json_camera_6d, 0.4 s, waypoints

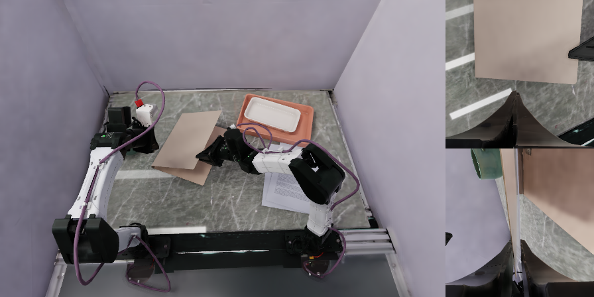R -86 27 970, -78 -12 62, 43 61 66, 10. L -234 -12 882, 35 -13 93, 93 17 -33, 0. Camera 957, 1 -53 -85
{"right": {"position": [-0.086, 0.027, 0.970], "rotation": [0.462, -0.779, 0.424, 0.429, 0.614, 0.662], "gripper": 0.010}, "left": {"position": [-0.234, -0.012, 0.882], "rotation": [0.111, -0.978, -0.176, 0.929, 0.165, -0.332], "gripper": 0.000}}

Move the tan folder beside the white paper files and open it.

{"right": {"position": [-0.042, 0.072, 0.894], "rotation": [0.388, -0.823, 0.416, 0.599, 0.568, 0.565], "gripper": 0.000}, "left": {"position": [-0.231, -0.018, 0.884], "rotation": [0.094, -0.985, -0.142, 0.923, 0.140, -0.359], "gripper": 0.000}}
